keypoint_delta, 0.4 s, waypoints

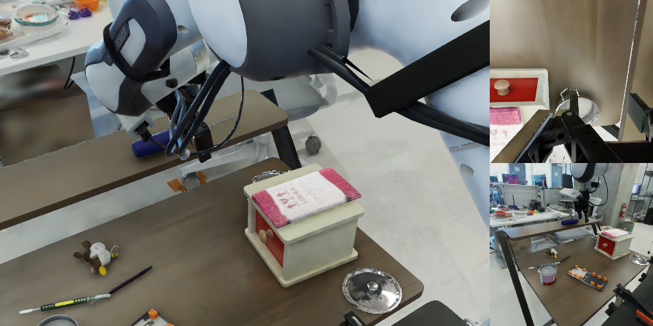R -83 553 775, 18 96 20, -51 -8 86, 54. Camera 732, 0 60 80, 100 0 0

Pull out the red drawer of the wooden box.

R527514431528487506536494501
